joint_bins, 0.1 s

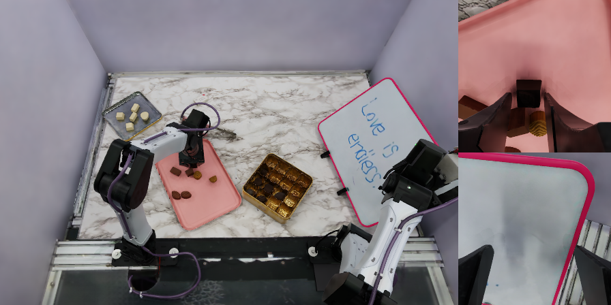R joints -35 40 47 -42 31 21, 138 -490 219, 28 -82 -50, -95 -32 0, 88. L joints -26 102 62 -34 -10 -30, 315 171 24, 33 5 -94, 11 -99 -1, 35. Camera -176 45 953, 50 0 -87, -1 -100 0

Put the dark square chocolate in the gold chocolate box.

128 128 128 128 128 128 255 128 128 128 128 128 128 96
